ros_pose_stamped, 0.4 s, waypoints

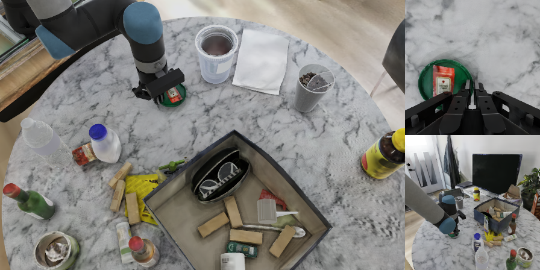R 455 55 38, -1 0 -100, -26 -97 0, 4. Camera 887 -253 819, -30 34 -89, 75 66 0
pose: {position: {x: 0.4547, y: 0.0552, z: 0.0378}, orientation: {x: 0.991, y: -0.131, z: -0.006, w: 0.001}}
gripper: {position: 0.0044}

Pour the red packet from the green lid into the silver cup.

pose: {position: {x: 0.4570, y: 0.0554, z: 0.0421}, orientation: {x: 0.991, y: -0.131, z: -0.002, w: 0.001}}
gripper: {position: 0.0002}
